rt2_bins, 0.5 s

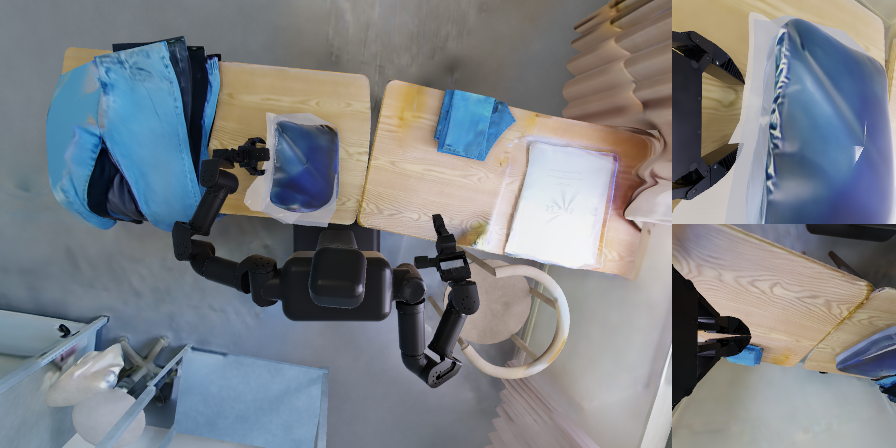R 179 -370 151, 76 14 -64, 63 11 77, 0. L 405 281 4, 1 -42 -91, -100 -3 0, 94. Camera 350 -2 1600, -13 0 -99, 0 -100 0

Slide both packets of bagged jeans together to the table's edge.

0 128 128 128 128 128 128 255 128 128 119 128 128 128 0
